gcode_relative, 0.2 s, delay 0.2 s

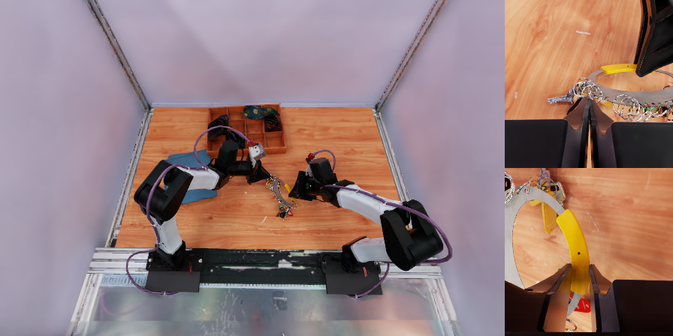R 247 -122 46, 45 46 -76, 7 -87 -49, 18. L 307 -21 89, 18 -93 -31, -95 -25 21, 2. Camera -167 19 944, 51 2 -86, 1 -100 -1

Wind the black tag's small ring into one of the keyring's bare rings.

T1 G91 G1 X0.1 Y0.0 Z0.3 A0.0 B0.0 C0.0 S0.0
T2 G91 G1 X-0.9 Y0.6 Z0.9 A-0.1 B-0.2 C0.1 S0.0
